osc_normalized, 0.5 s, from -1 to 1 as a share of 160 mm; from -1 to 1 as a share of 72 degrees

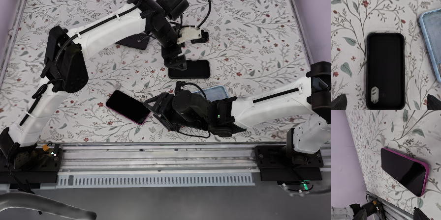R 132 20 93, 41 75 -52, -25 -46 -85, 53. L 327 -80 91, 0 -48 -88, -100 -1 1, 94. Camera -196 -1 798, 42 -2 -91, -2 -100 2

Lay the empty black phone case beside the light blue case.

[0.000, 0.000, 0.000, 0.000, 0.000, 0.000, -0.12, 0.001, 0.005, 0.000, 0.000, 0.000, 0.000, -1.00]
